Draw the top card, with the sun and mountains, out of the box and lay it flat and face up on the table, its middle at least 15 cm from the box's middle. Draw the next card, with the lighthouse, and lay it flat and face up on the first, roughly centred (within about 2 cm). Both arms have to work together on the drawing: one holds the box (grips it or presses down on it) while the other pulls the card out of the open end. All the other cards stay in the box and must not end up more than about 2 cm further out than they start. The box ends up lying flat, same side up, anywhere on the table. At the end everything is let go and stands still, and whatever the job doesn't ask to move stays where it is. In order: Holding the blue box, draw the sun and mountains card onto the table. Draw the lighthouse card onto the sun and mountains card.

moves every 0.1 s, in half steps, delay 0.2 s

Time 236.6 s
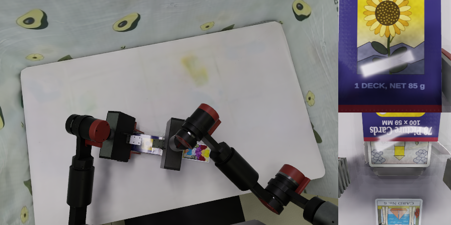C578 R497735268485599502515501599070e565685232 L475742272543590493485500401061e444690208

hold
hold
R497506504500500500460
R495512505500502500460
R495510503500502500464
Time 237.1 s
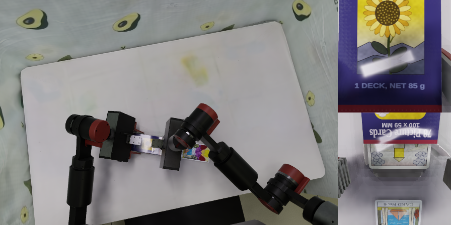C578 R497735268485599502515500599065e565685232 L475742272543590493485500401061e444690208

R498512502500500500476
R498512502500500500488
R498512500500500500495
R498510500
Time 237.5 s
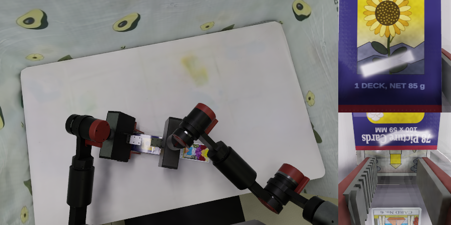C578 R496737269485599502516500599029e564684232 L475742272543590493485500401061e444690208

R500508500
R500508500
R500508500
R500504500500500500540
